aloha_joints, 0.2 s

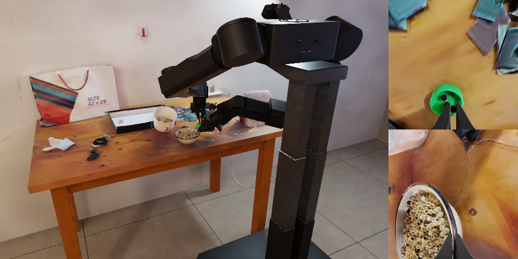R joints -20 -2 59 -92 -73 -56 15, 372 150 50, 53 53 -66, -6 -76 -65, 3. L joints 60 -15 -88 63 75 25 -66, 517 78 30, 6 -3 -100, -40 -92 0, 4. Camera -758 692 598, 83 -38 -40, -41 -91 0
[1.043, -0.264, -1.532, 1.098, 1.304, 0.444, -1.155, 0.04, -0.341, -0.033, 1.033, -1.609, -1.280, -0.980, 0.262, 0.03]

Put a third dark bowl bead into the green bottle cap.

[1.046, -0.274, -1.531, 1.118, 1.302, 0.445, -1.153, 0.17, -0.341, -0.033, 1.033, -1.609, -1.280, -0.980, 0.262, 0.00]
